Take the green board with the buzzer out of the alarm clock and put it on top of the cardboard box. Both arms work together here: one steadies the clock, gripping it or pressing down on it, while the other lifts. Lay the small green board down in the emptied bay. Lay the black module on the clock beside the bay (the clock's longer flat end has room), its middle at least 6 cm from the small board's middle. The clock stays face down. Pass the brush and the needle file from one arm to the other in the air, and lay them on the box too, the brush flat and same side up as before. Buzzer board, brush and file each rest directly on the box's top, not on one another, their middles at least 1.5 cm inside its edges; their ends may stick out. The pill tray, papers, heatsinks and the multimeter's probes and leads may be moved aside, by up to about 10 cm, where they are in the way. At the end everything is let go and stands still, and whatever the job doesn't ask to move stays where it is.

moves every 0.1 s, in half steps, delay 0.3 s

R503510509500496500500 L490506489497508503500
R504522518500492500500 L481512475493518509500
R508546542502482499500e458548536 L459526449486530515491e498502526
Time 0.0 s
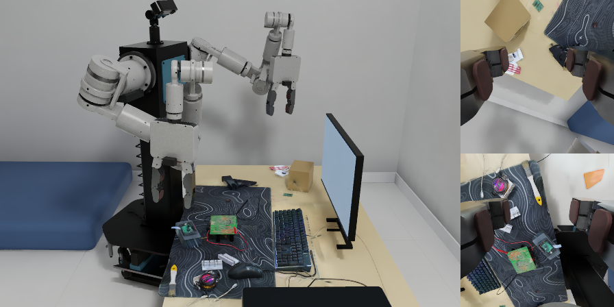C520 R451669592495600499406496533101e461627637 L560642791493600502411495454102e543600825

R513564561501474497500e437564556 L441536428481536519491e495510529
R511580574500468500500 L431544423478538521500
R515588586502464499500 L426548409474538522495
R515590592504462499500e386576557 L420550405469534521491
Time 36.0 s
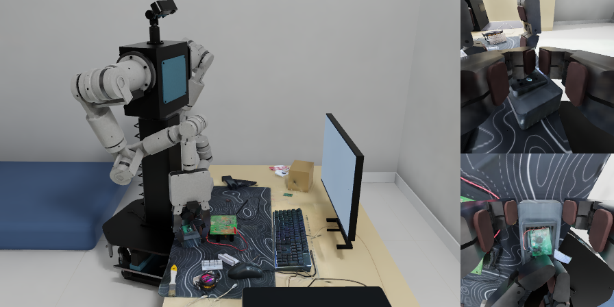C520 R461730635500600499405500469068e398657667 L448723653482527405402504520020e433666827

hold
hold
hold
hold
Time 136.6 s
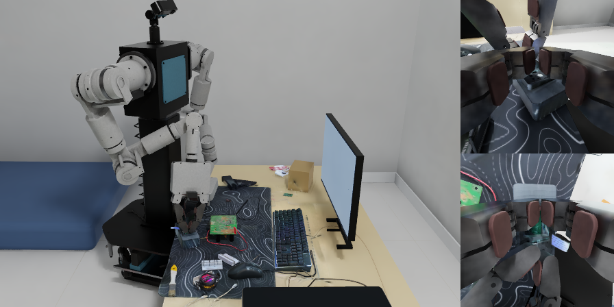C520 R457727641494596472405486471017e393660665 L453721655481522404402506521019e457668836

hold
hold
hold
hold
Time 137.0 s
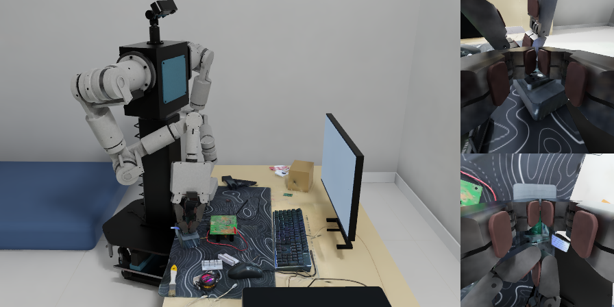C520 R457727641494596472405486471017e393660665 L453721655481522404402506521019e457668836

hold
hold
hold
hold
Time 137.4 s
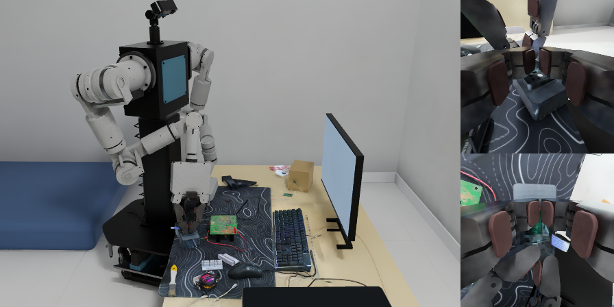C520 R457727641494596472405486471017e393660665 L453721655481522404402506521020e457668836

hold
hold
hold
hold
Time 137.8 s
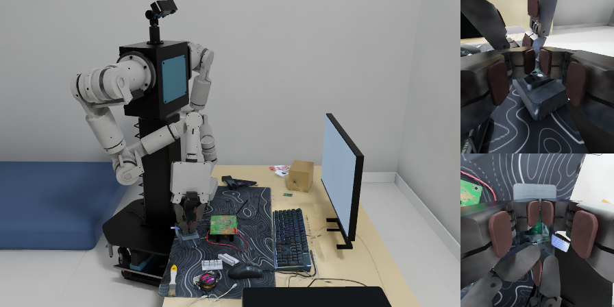C520 R457727641494596472405486471017e393660665 L453721655481522404402506521020e457668836

hold
hold
hold
hold
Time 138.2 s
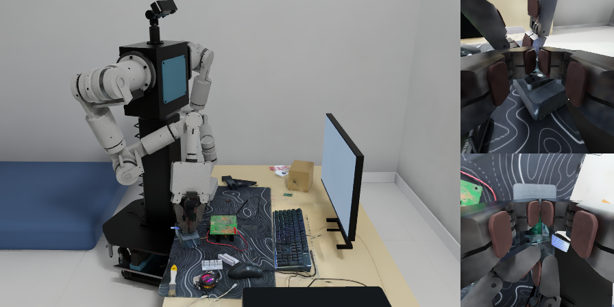C520 R457727641494596472405486471017e393660665 L453721655481522404402506521019e457668836

hold
hold
hold
hold
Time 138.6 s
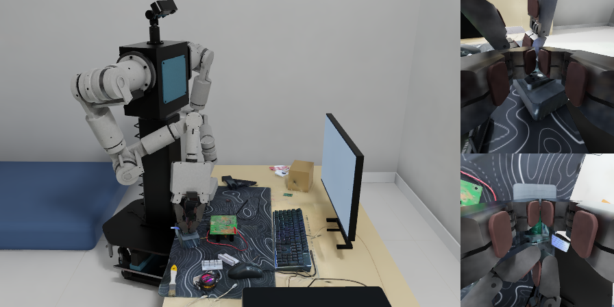C520 R457727641494596472405486471017e393660665 L453721655481522404402506521020e457668836

hold
hold
hold
hold
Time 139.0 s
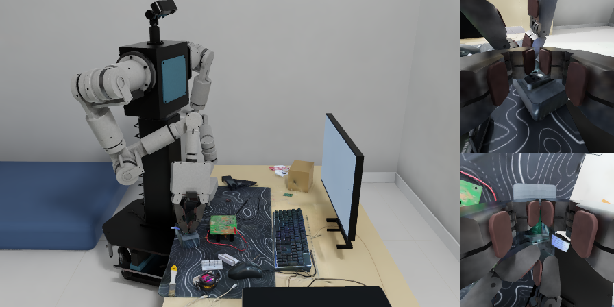C520 R457727641494596472405486471017e393660665 L453721655481522404402506521020e457668836

hold
hold
hold
hold
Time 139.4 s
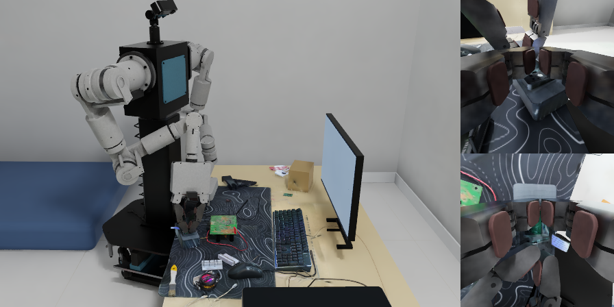C520 R457727641494596472405486471017e393660665 L453721655481522404402506521019e457668836

hold
hold
hold
hold
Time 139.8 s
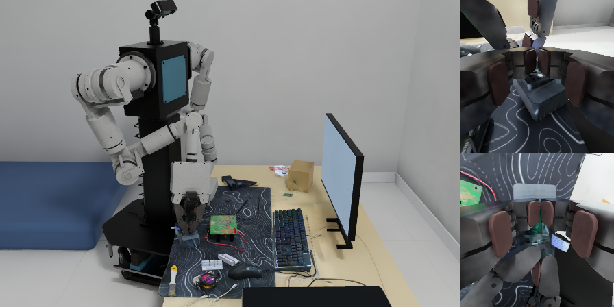C520 R457727641494596472405486471017e393660665 L453721655481522404402506521019e457668836

hold
hold
hold
hold
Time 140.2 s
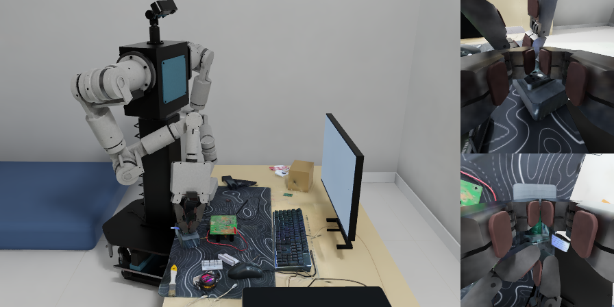C520 R457727641494596472405486471017e393660665 L453721655481522404402506521020e457668836

hold
hold
hold
hold
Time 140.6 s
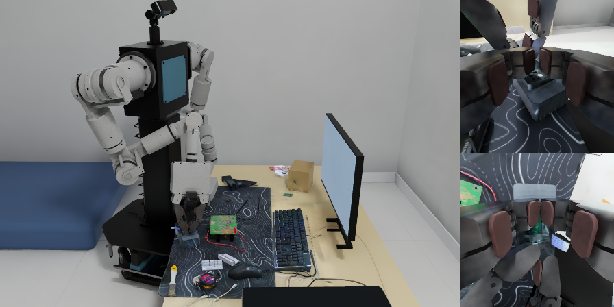C520 R457727641494596472405486471017e393660665 L453721655481522404402506521020e457668836

hold
hold
hold
hold
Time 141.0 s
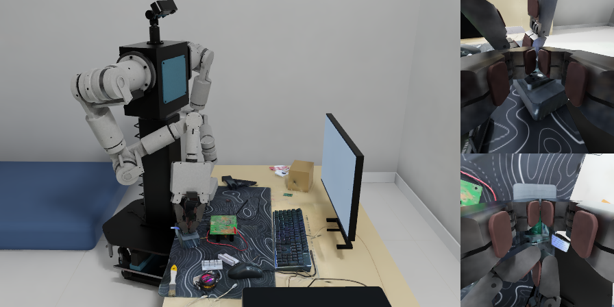C520 R457727641494596472405486471017e393660665 L453721655481522404402506521019e457668836

hold
hold
hold
hold
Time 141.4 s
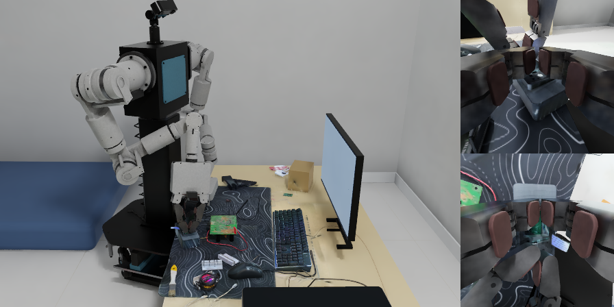C520 R457727641494596472405486471017e393660665 L453721655481522404402506521020e457668836

hold
hold
hold
hold
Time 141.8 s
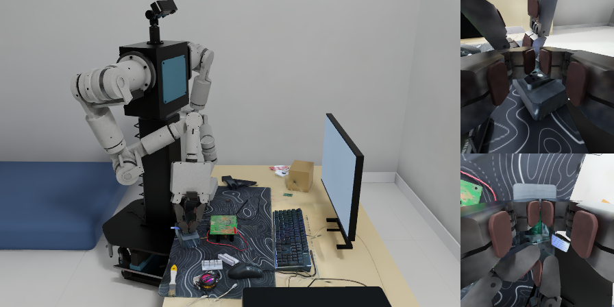C520 R457727641494596472405486471017e393660665 L453721655481522404402506521020e457668836

hold
hold
hold
hold
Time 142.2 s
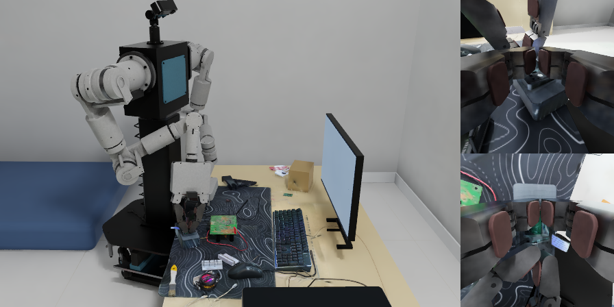C520 R457727641494596472405486471017e393660665 L453721655481522404402506521019e457668836

hold
hold
hold
R499500503
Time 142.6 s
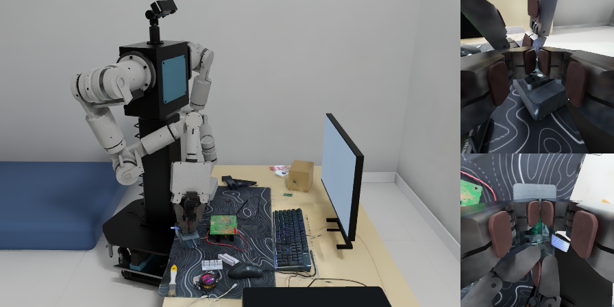C520 R457727641494596472405486471017e393660665 L453721655481522404402506521020e457668836

R499502503
hold
R499502498
R501500497
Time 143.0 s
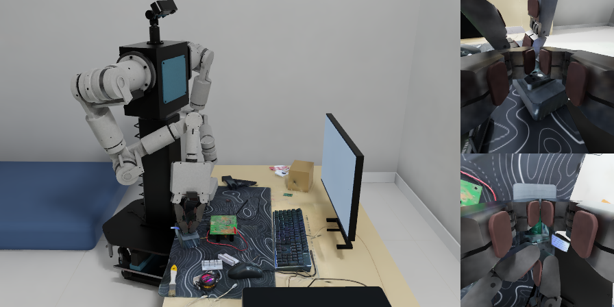C520 R457727641494596472405486471017e393660665 L453721655481522404402506521020e457668836

hold
R501500497
R501500496
R502500495
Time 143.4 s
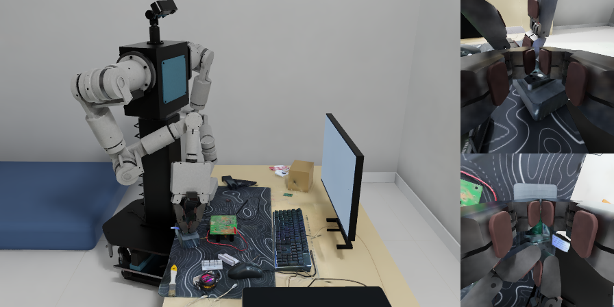C520 R457727641495596472405486471017e393660665 L453721655481522404402506521019e457668836

R501498496
R501498496
hold
hold
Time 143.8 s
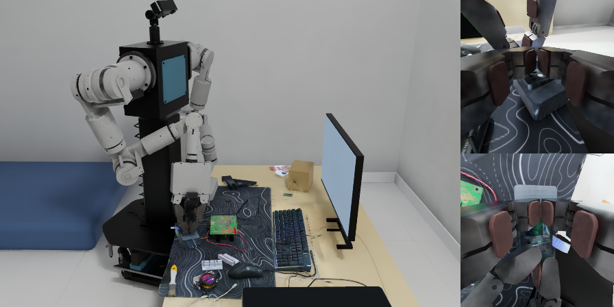C520 R457727641495596472405486471017e393660665 L453721655481522404402506521019e457668836

hold
hold
hold
hold
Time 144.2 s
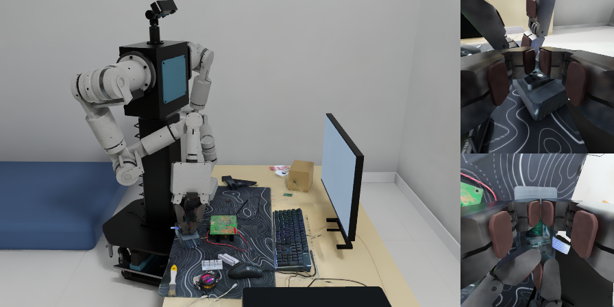C520 R458727640495596472405486471017e393660665 L453721655481522404402506521020e457668836

hold
hold
hold
hold
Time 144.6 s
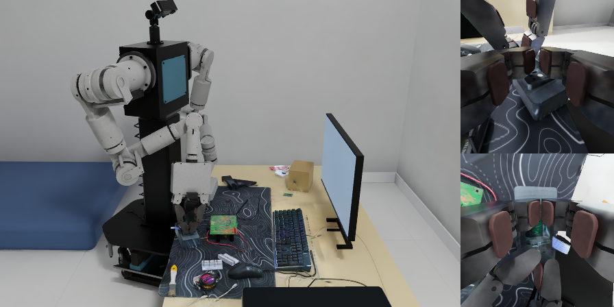C520 R458727640495596472405486471017e393660665 L453721655481522404402506521020e457668836

hold
hold
hold
hold
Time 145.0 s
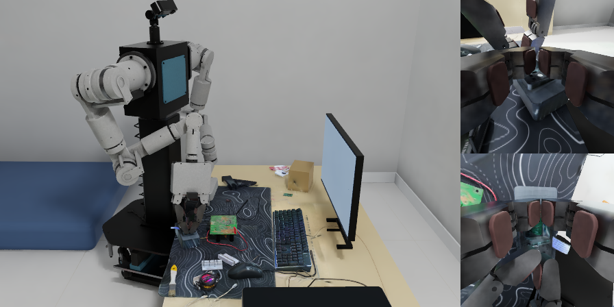C520 R458727640495596472405486471017e393660665 L453721655481522404402506521019e457668836

hold
hold
hold
hold
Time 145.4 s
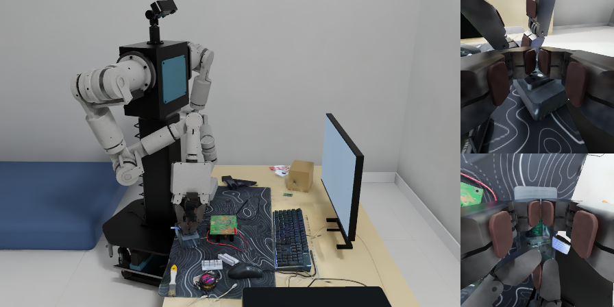C520 R458727640495596472405486471017e393660665 L453721655481522404402506521020e457668836

hold
hold
hold
hold
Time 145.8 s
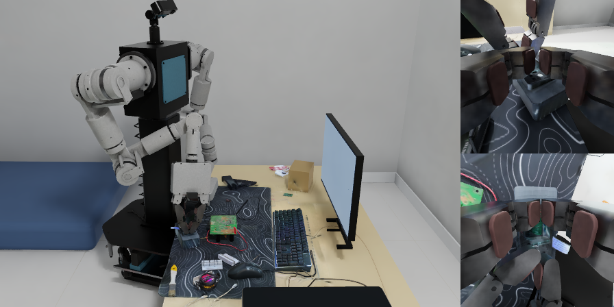C520 R458727640495596472405486471017e393660665 L453721655481522404402506521020e457668836

hold
hold
hold
hold
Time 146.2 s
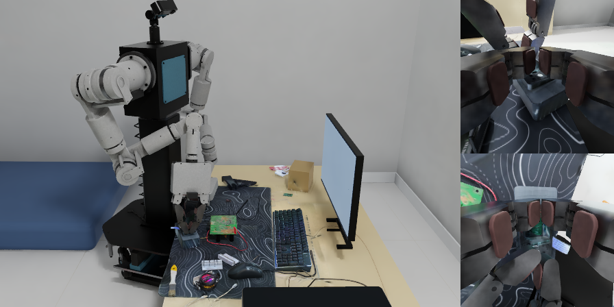C520 R458727640495596472405486471017e393660665 L453721655481522404402506521019e457668836

hold
hold
hold
hold
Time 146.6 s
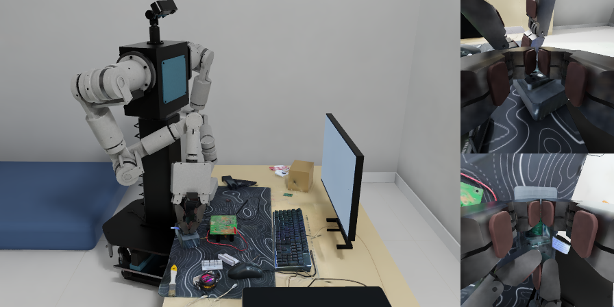C520 R458727640495596472405486471017e393660665 L453721655481522404402506521019e457668836

hold
hold
hold
hold
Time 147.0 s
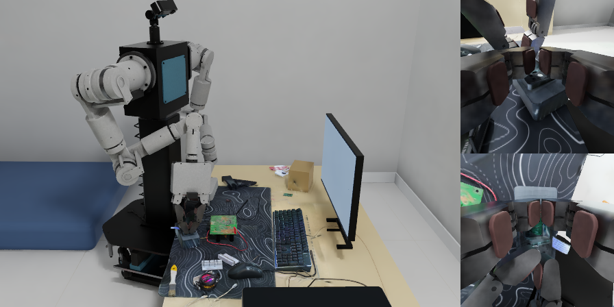C520 R458727640495596472405486471017e393660665 L453721655481522404402506521020e457668836

hold
hold
hold
hold
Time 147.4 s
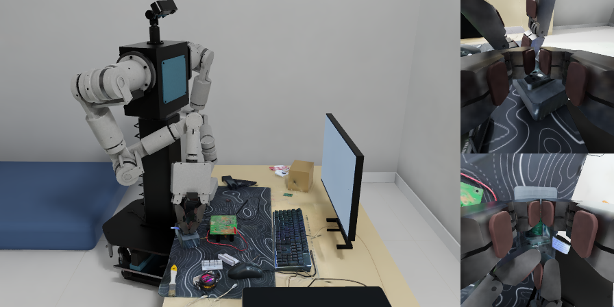C520 R458727640495596472405486471017e393660665 L453721655481522404402506521020e457668836

hold
hold
hold
hold
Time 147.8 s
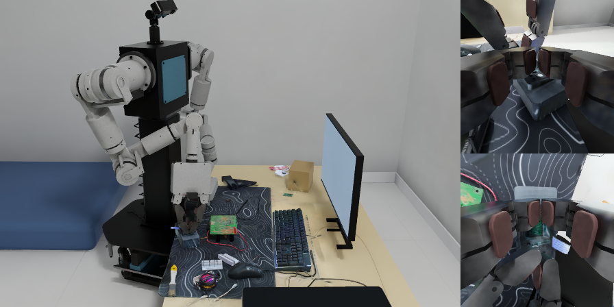C520 R458727640495596472405486471017e393660665 L453721655481522404402506521019e457668836

hold
hold
hold
hold
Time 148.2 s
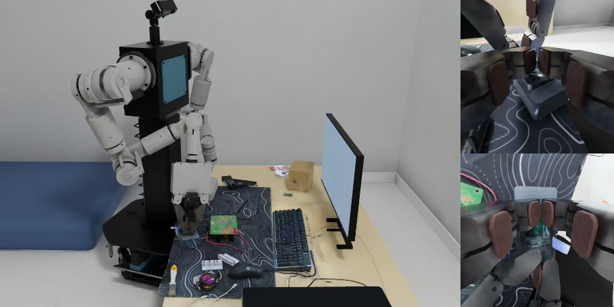C520 R458727640495596472405486471017e393660665 L453721655481522404402506521020e457668836

hold
hold
hold
hold
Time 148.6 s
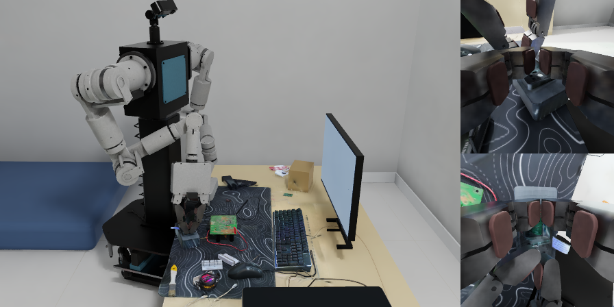C520 R458727640495596472405486471017e393660665 L453721655481522404402506521020e457668836

hold
hold
hold
hold
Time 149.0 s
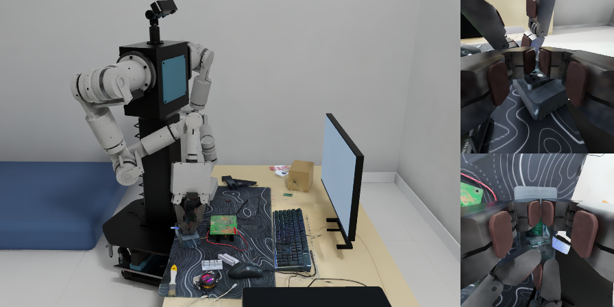C520 R458727640495596472405486471017e393660665 L453721655481522404402506521019e457668836

hold
hold
hold
hold
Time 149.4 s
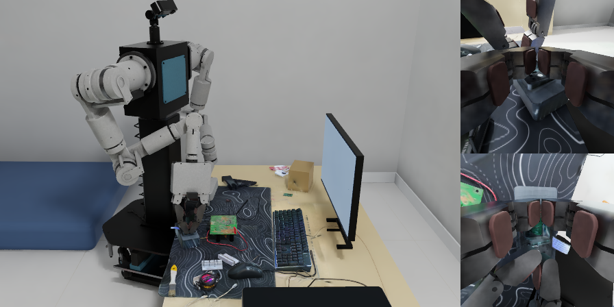C520 R458727640495596472405486471017e393660665 L453721655481522404402506521020e457668836

hold
hold
hold
hold
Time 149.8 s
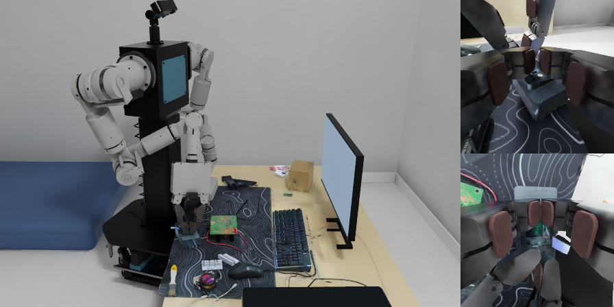C520 R458727640495596472405486471017e393660665 L453721655481522404402506521020e457668836

hold
hold
hold
hold
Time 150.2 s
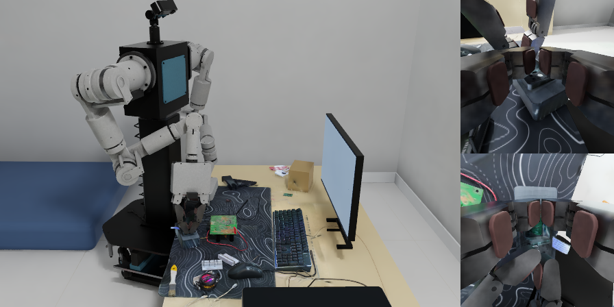C520 R458727640495596472405486471017e393660665 L453721655481522404402506521019e457668836

hold
hold
hold
hold
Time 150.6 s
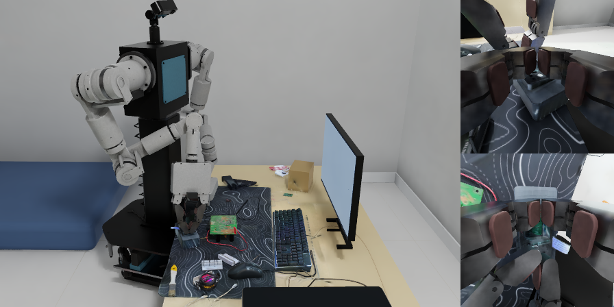C520 R458727640495596472405486471017e393660665 L453721655481522404402506521019e457668836

hold
hold
hold
hold
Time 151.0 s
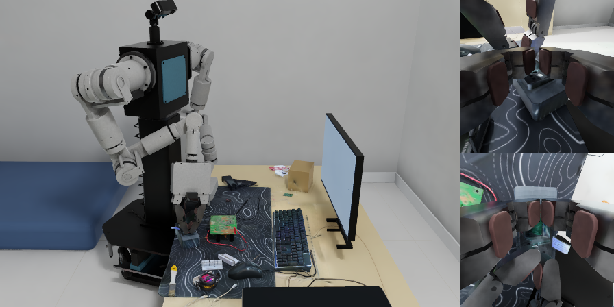C520 R458727640495596472405486471017e393660665 L453721655481522404402506521020e457668836

hold
hold
hold
hold
